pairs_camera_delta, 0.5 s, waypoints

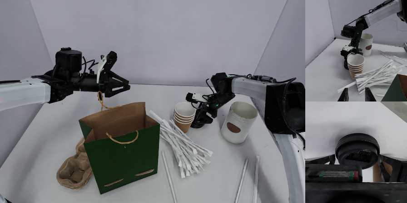R 216 67 904, -49 55 67, -30 62 -73, 84. L -90 -56 649, 95 3 32, 22 64 -73, 22. Camera 676, 3 -75 -66

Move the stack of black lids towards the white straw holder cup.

R: position x=-1 y=-1 z=+1 rotation rx=-0.2 ry=+0.0 rz=-0.1 grip=-4 | L: grip=+1
